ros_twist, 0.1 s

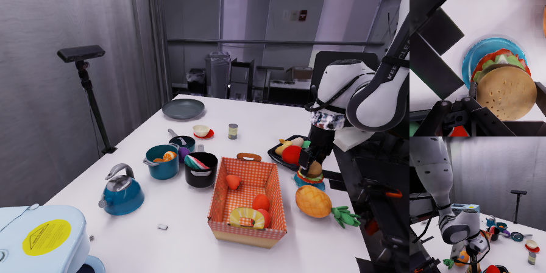R 362 -133 65, 0 0 -100, 64 77 0, 69. Camera 518 512 525, 27 -81 -51, -95 -32 0

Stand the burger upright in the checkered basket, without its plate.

twist: {linear: {x: 0.001, y: -0.002, z: 0.004}, angular: {x: 0.00, y: 0.00, z: 0.00}}
gripper: {position: 0.028}
